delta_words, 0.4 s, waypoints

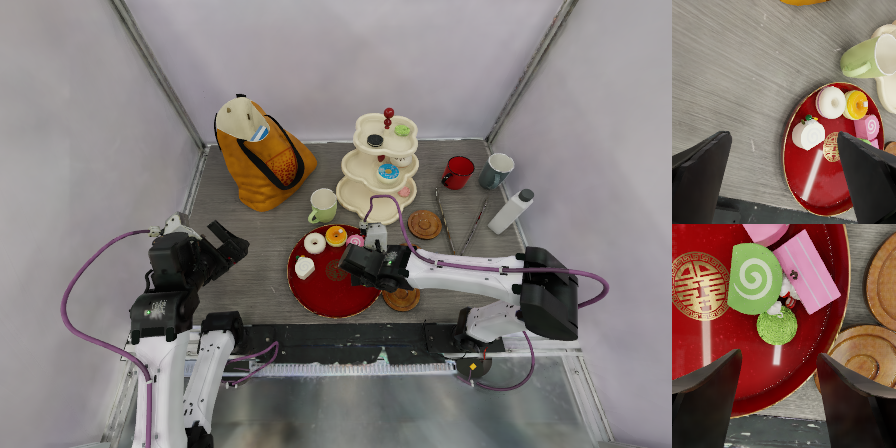R 74 770 281, -7 84 54, 100 2 10, 60. L -275 636 289, -2 60 80, 80 -47 37, 86. Camera 854, -2 87 50, 100 2 0

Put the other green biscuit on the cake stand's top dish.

R left 5 up 9 near 2 tipaway 1 cw 5 tipright 1 open 1 L right 0 tipaway 0
